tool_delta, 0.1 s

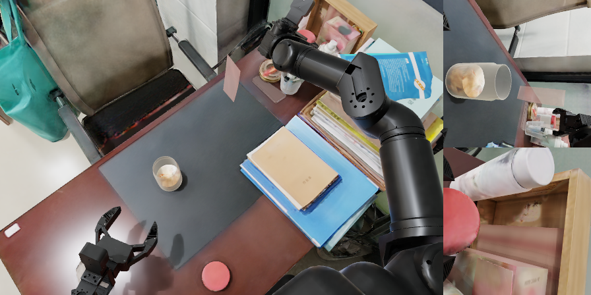R 255 863 754, 49 65 57, 76 0 -65, 77. L -204 862 206, 35 27 90, 93 0 -37, 94. Camera 965, 0 91 41, 100 0 0

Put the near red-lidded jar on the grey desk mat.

R507500510499500501496 L500500500500500500501
